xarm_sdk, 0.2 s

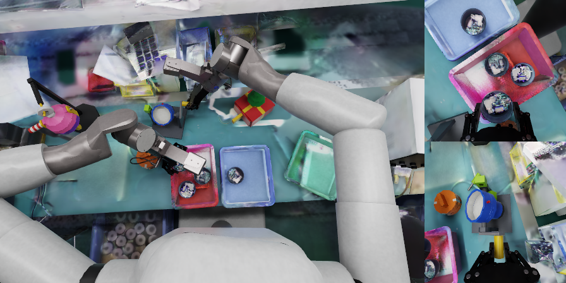R 479 113 118, -8 52 -85, 97 -14 -18, 18. L 275 138 108, -11 -24 -97, -90 44 0, 61. Camera 138 3 855, 27 4 -96, 1 -100 -4
right.set_servo_cartesian([478.6, 113.1, 117.8, -168.2, -29.6, 75.7])
right.set_gripper_position(218)
left.set_servo_cartesian([274.5, 137.9, 108.2, -179.8, -15.2, -116.3])
left.set_gripper_position(737)

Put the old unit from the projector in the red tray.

right.set_gripper_position(0)
left.set_servo_cartesian([277.1, 128.9, 94.7, -179.8, -15.2, -118.2])
left.set_gripper_position(242)
